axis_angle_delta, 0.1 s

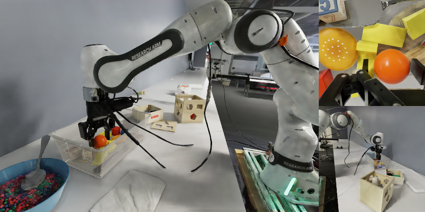R 699 163 31, -1 0 -100, 30 96 -1, 66. Camera 365 617 354, 23 -93 -30, -96 -26 8

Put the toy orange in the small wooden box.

position: -0.2 0.0 0.0; rotation: 0.45 -0.40 0.80 0.6; gripper: 6.6
